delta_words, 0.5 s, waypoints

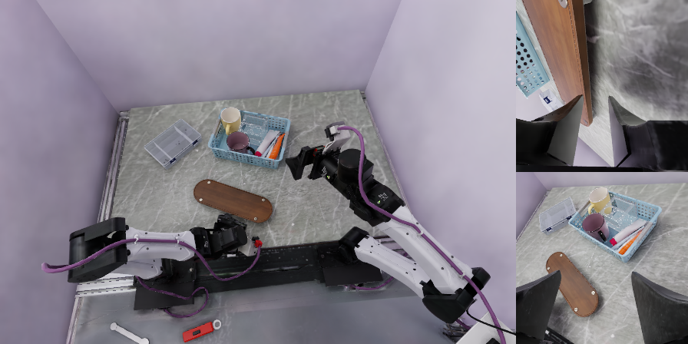R 116 649 399, -51 26 82, 85 30 43, 88. L -121 901 289, 27 74 62, -24 67 -70, 34. Camera 940, -1 88 47, 100 2 0

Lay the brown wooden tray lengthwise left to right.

R right 0 L left 10 down 2 away 8 tipaway 18 ccw 3 tipright 3 close 1
